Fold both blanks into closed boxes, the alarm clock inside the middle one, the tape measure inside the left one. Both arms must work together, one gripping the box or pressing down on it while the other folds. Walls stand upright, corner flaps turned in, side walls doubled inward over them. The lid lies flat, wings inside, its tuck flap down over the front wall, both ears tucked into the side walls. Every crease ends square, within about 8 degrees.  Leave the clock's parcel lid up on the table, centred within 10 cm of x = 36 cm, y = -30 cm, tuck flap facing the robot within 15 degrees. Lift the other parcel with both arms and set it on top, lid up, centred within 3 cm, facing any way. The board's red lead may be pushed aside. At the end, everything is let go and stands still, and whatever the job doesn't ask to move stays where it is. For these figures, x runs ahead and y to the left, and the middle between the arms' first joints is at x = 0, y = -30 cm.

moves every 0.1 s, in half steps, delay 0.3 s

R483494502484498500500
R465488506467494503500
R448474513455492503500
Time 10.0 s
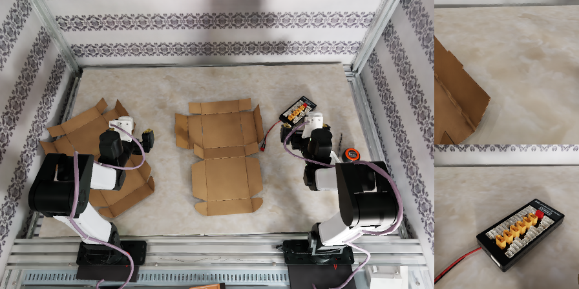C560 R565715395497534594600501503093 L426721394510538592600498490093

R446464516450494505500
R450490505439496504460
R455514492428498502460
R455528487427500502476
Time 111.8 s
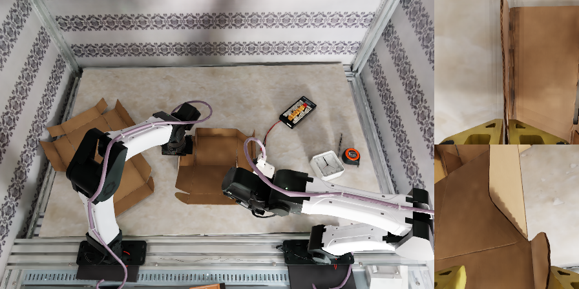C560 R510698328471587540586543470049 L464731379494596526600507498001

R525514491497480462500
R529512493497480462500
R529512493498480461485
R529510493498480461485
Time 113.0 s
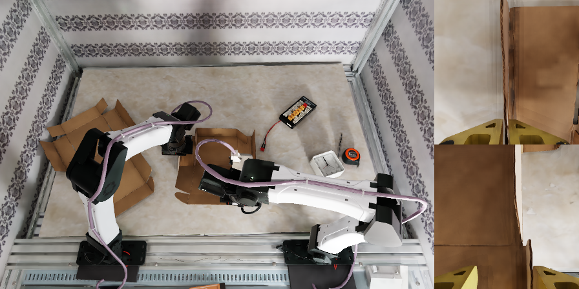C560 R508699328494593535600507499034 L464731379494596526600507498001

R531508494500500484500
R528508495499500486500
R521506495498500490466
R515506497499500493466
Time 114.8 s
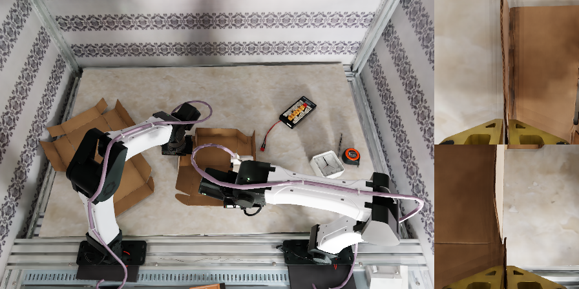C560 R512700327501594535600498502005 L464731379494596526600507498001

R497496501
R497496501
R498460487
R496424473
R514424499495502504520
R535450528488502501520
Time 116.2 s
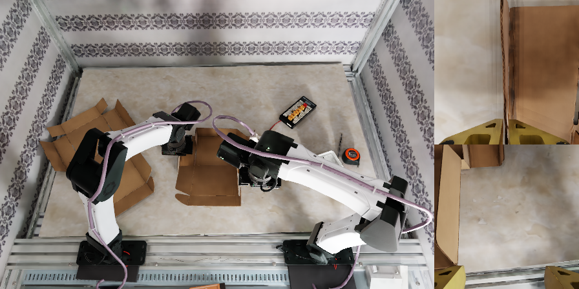C560 R527694338509596525599493493049 L464731379494596526600507498001

R508540574485486508500
R494544579486484509500
R487544584488482510500
R477528565493484512500
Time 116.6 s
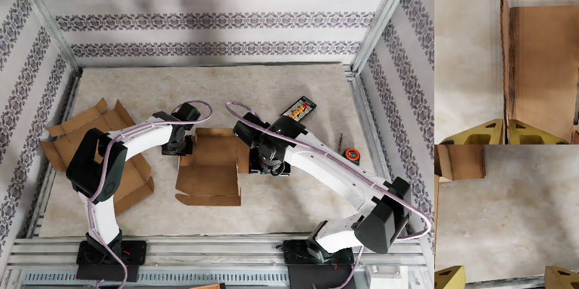C560 R532696346508598520600493494049 L464731379494596526600507498001

R467522571500486513500
R458522579503486515500
R457532597504490514500
R460528579504492514500
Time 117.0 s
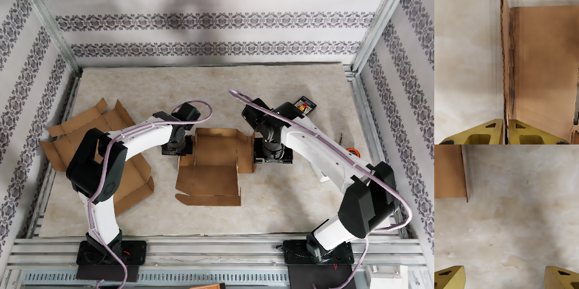C560 R536703356510599512599490498049 L464731379494596526600507498001

R458528579506492514500
R454526582506492514500
R453532593507494513500
R458528578507494513500
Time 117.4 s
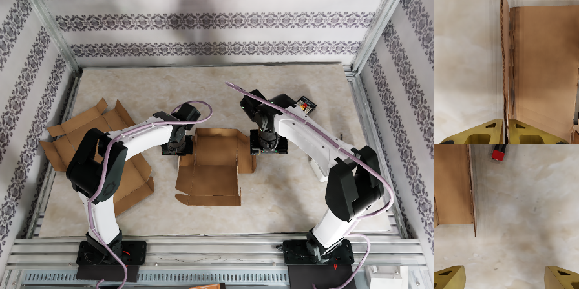C560 R534708365510599512600490499049 L464731379494596525600507498001

R461526568505494512500
R465520561505494512500
R466520563505494512500
R468522555503494511500
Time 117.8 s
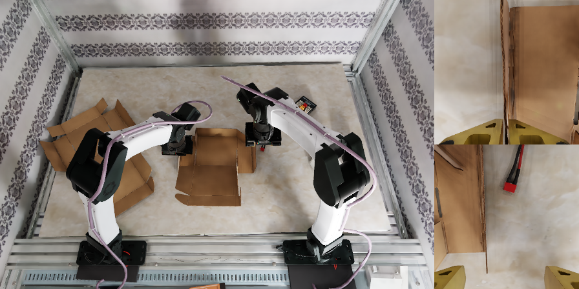C560 R531712375509599513600491500049 L464731379494596525600507498001

R469520549503494511500
R470516543502496513500
R472516539502496513500
R472516539502496513500
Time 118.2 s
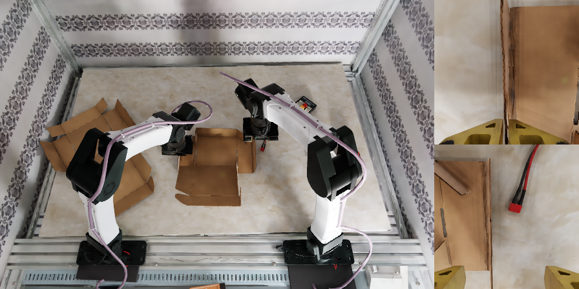C560 R530715381509599513600491500049 L464731379494597525600507498001

R471512530503494511500
R470506518503494511500
R472504514503494511500
R472504514503494511500
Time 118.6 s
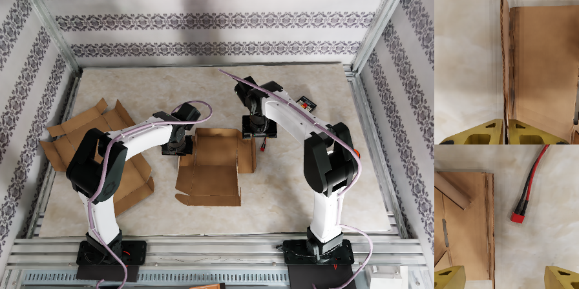C560 R529716383509599513600491500049 L464731379494597525600507498001

R472504514503494511500
R472504514503494511500
R472504514503494511500
R476504515502496510500
R483504511501496507500
R489504508
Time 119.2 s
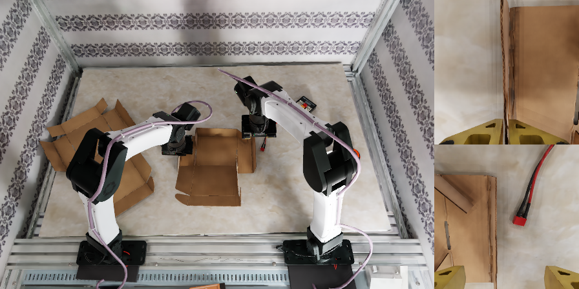C560 R529716384508599514600492500049 L464731379494597525600507498001

R494504503
hold
hold
hold
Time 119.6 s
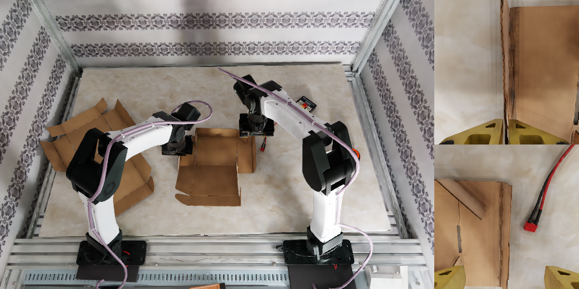C560 R526716385504599514600496502049 L464731379494597525600507498001

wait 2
R496506503496484500500
R489510508494468499500
R484514509491454500500
R479516509488446501500
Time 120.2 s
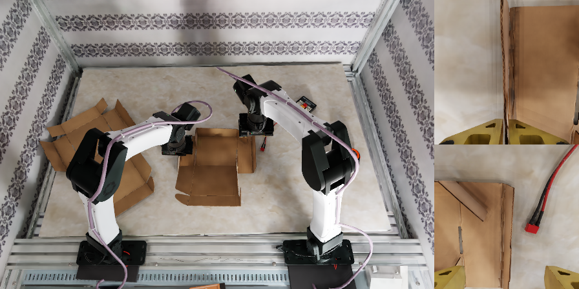C560 R526716385503599515600496503049 L464731379494597525600507498001

R480516508488442501472
R483516507487440500472
R487516502485440499486
R491516500483442498500
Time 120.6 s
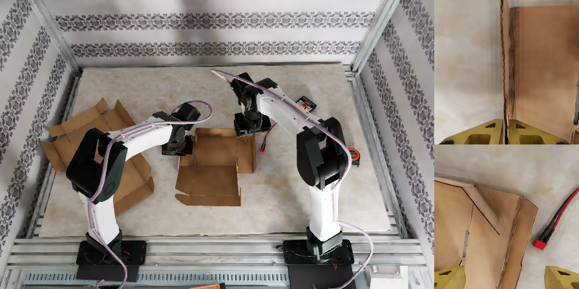C560 R522718389500599513597497524043 L464731379494597525600507498001

R494516499483444498500
R497516496481446497500
R497516494481446497500
R497516494481448497500
